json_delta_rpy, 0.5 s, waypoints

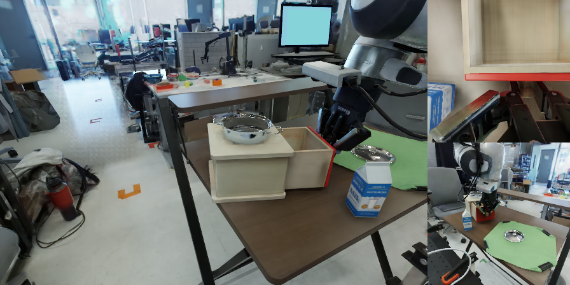R 573 83 56, 7 25 -97, 96 -29 -1, 23. Camera 270 452 300, 84 -30 -46, -35 -94 -2

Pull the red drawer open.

{"arm": {"position": {"x": -8.5, "y": -15.9, "z": 1.9}, "rotation": {"roll": 0.9, "pitch": -0.3, "yaw": 0.4}, "grip": 0.00}}
